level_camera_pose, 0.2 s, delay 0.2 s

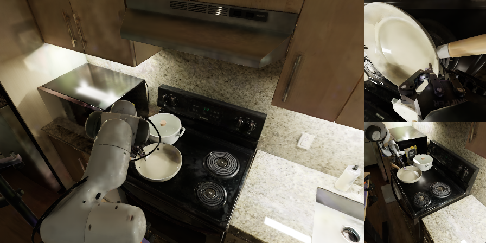R -268 1063 912, 40 92 4, -85 36 39, 27. Camera 1097, 0 65 76, 100 0 0
R433766478540592504415536539027

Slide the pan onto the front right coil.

R433767478539592504414534539000
